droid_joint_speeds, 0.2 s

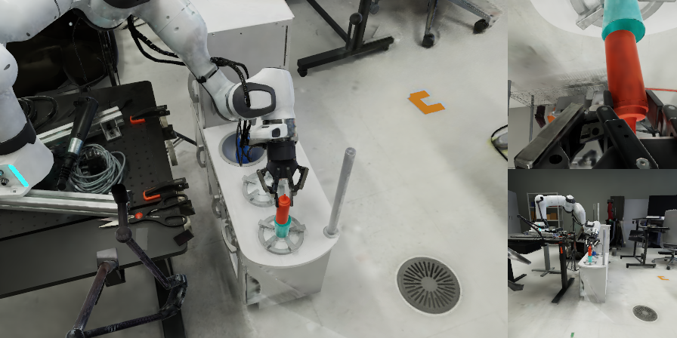R joints 41 84 -47 -89 13 140 108, 613 -141 163, -9 -70 -71, 99 -13 -1, 34. Camera 358 -840 1202, 15 62 -77, 97 -23 1

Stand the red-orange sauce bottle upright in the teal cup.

[0.00, 0.00, 0.00, 0.00, 0.00, 0.00, 0.00, 1.00]
